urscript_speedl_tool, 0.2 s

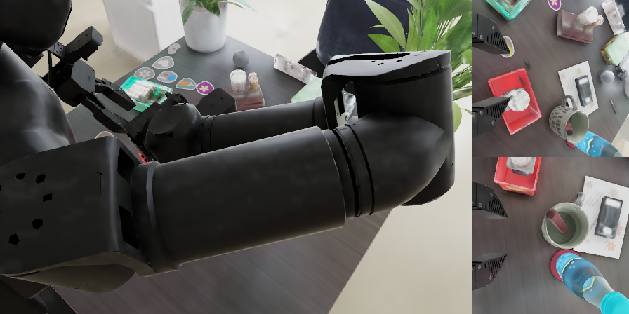R -69 638 388, 13 98 12, 67 0 -74, 53. L -245 615 589, 56 82 11, 19 0 -98, 66. Camera 790, 0 79 61, 100 0 0

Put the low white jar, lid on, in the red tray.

halt
